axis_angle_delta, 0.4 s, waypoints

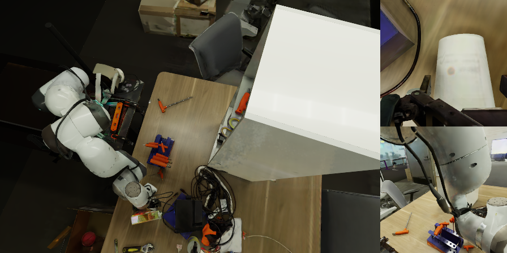R 483 -437 49, 14 -31 -94, -89 -45 1, 82. Camera 681 -255 1271, -8 29 -95, 96 27 0

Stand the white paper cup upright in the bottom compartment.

position: 0.4 -0.4 -0.8; rotation: -0.72 -0.32 0.62 0.3
